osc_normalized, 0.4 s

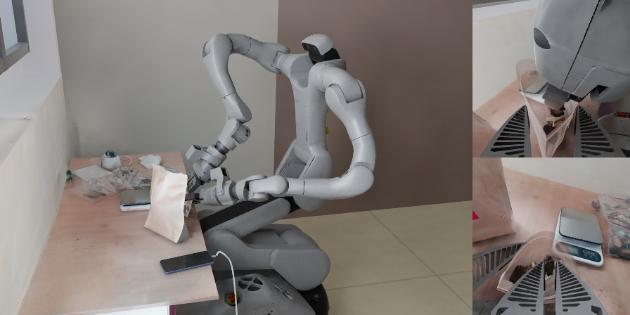R 250 -64 49, 64 -16 -75, -2 -98 19, 20. L 243 -31 44, 60 -72 -36, -79 -45 -42, 87. Base. Camera 666 1619 834, -34 -88 -34, -93 36 0

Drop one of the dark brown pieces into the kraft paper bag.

[0.037, 0.006, -0.047, 0.001, 0.000, 0.010, 0.68, 0.000, 0.000, 0.000, 0.000, 0.000, 0.000, -0.42, 0.000, 0.000, 0.000]
